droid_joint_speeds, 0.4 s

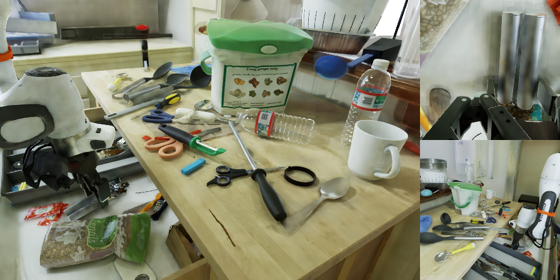R joints -7 26 1 -153 5 188 -16, 421 -52 -179, 14 -2 -99, -8 100 -3, 56. Camera 185 -632 313, 66 58 -47, 68 -74 5

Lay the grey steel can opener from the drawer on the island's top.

[0.00, -0.01, 0.00, -0.01, 0.00, 0.01, 0.00, 0.41]
